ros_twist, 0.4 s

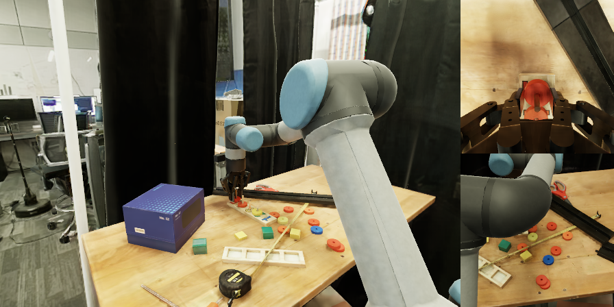R 703 -161 43, 1 -1 -100, -9 -100 0, 33. Camera 52 474 444, 71 -66 -25, -69 -73 -3

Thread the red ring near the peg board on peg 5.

twist: {linear: {x: 0.000, y: 0.001, z: 0.011}, angular: {x: 0.01, y: -0.01, z: 0.00}}
gripper: {position: 0.051}
